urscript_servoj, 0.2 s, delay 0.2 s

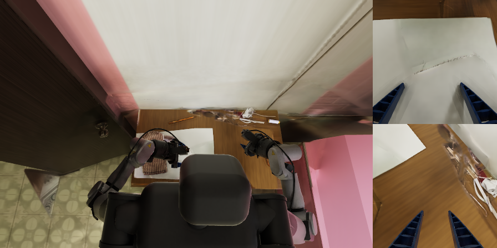R joints 5 -37 -6 -115 126 -72 42, 340 -262 75, 40 36 -85, 80 -58 13, 41. L joints -12 31 -28 -95 -108 -64 -17, 273 47 12, 2 -71 -71, -100 -2 0, 89. Camera 41 23 1220, 32 2 -95, 2 -100 -1
servoj([0.0855, -0.6500, -0.0998, -2.0134, 2.1918, -1.2630, 0.7306]) # right
rq_move(152) # right
servoj([-0.2124, 0.5483, -0.4870, -1.6663, -1.8902, -1.1108, -0.3048]) # left
rq_move(31) # left

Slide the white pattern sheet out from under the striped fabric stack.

servoj([-0.1957, -0.7130, 0.2814, -1.9910, 2.1839, -1.2864, 0.3315]) # right
rq_move(149) # right
rq_move(27) # left
